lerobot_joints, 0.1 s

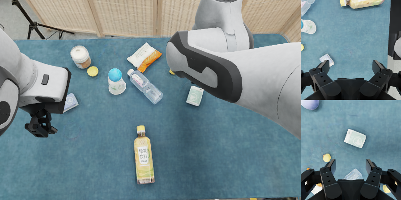R joints 5 11 8 -122 -2 133 53, 550 -123 181, 0 1 -100, -100 -10 0, 60. L joints 0 -40 1 -154 -1 113 44, 327 251 299, -2 -2 -100, -100 -4 2, 85. Camera 166 -6 836, 38 3 -93, 8 -100 0
{"right_j1.pos": 5.0, "right_j2.pos": 10.5, "right_j3.pos": 7.9, "right_j4.pos": -122.3, "right_j5.pos": -1.6, "right_j6.pos": 132.9, "right_j7.pos": 53.3, "right_grip.pos": 70, "left_j1.pos": 0.1, "left_j2.pos": -40.2, "left_j3.pos": 1.0, "left_j4.pos": -154.1, "left_j5.pos": -1.0, "left_j6.pos": 113.0, "left_j7.pos": 44.2, "left_grip.pos": 100}

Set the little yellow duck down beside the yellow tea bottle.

{"right_j1.pos": 5.8, "right_j2.pos": 16.5, "right_j3.pos": 7.8, "right_j4.pos": -117.4, "right_j5.pos": -3.1, "right_j6.pos": 133.7, "right_j7.pos": 54.5, "right_grip.pos": 71, "left_j1.pos": 0.1, "left_j2.pos": -40.2, "left_j3.pos": 1.0, "left_j4.pos": -154.1, "left_j5.pos": -1.0, "left_j6.pos": 113.0, "left_j7.pos": 44.2, "left_grip.pos": 100}
